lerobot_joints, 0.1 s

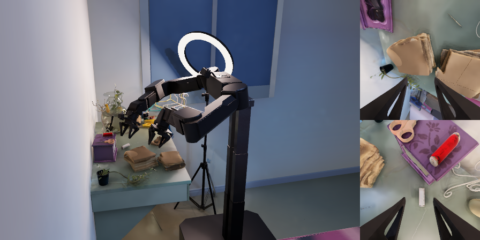R joints -69 36 83 -92 -76 -14 51, 645 -98 80, 41 38 -83, 66 -75 -2, 60. L joints 80 -41 -95 119 51 0 -83, 514 138 116, 43 6 -90, -89 -11 -44, 57. Torso joints 20. Base. Camera 723 1663 807, -20 -92 -34, -98 22 0
{"right_j1.pos": -69.4, "right_j2.pos": 36.2, "right_j3.pos": 83.4, "right_j4.pos": -91.7, "right_j5.pos": -75.5, "right_j6.pos": -13.7, "right_j7.pos": 50.6, "right_grip.pos": 60, "left_j1.pos": 80.0, "left_j2.pos": -40.8, "left_j3.pos": -95.5, "left_j4.pos": 119.3, "left_j5.pos": 51.4, "left_j6.pos": 0.1, "left_j7.pos": -83.0, "left_grip.pos": 57, "t1.pos": 20.0, "forward.pos": 0.0, "left.pos": 0.0, "turn_left.pos": 0.0}

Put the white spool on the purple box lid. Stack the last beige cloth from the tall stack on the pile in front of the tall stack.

{"right_j1.pos": -67.5, "right_j2.pos": 36.1, "right_j3.pos": 84.2, "right_j4.pos": -89.9, "right_j5.pos": -74.5, "right_j6.pos": -13.0, "right_j7.pos": 48.4, "right_grip.pos": 60, "left_j1.pos": 81.2, "left_j2.pos": -36.2, "left_j3.pos": -99.8, "left_j4.pos": 117.4, "left_j5.pos": 53.8, "left_j6.pos": 11.8, "left_j7.pos": -84.3, "left_grip.pos": 58, "t1.pos": 20.0, "forward.pos": 0.0, "left.pos": 0.0, "turn_left.pos": 0.0}
